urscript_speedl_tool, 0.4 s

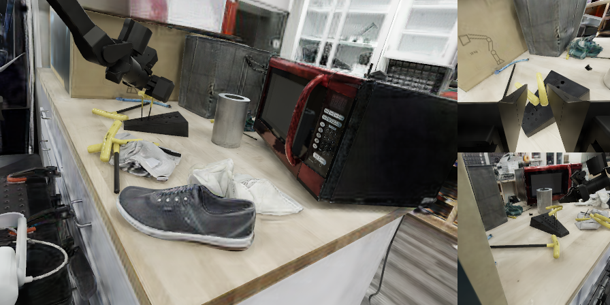R -216 159 846, 13 38 91, 95 21 -22, 29. Camera 301, 7 36 93, 98 -18 0

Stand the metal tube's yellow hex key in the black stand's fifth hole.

speedl(in_tool([0.023, -0.017, -0.051, -0.11, 0.02, 0.03]), a=5)
rq_move(152)
